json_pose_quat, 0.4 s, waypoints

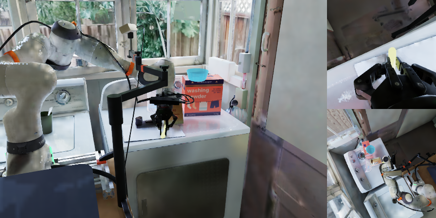R 170 -556 20, -23 12 -97, 43 90 1, 21. Camera -921 -194 565, 89 -30 -34, -32 -95 0
{"arm": {"position": [0.170, -0.556, 0.020], "rotation": [0.126, -0.221, -0.967, -0.032], "gripper": 0.021}}

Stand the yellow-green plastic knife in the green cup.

{"arm": {"position": [0.159, -0.575, 0.078], "rotation": [0.273, -0.250, -0.929, -0.021], "gripper": 0.000}}
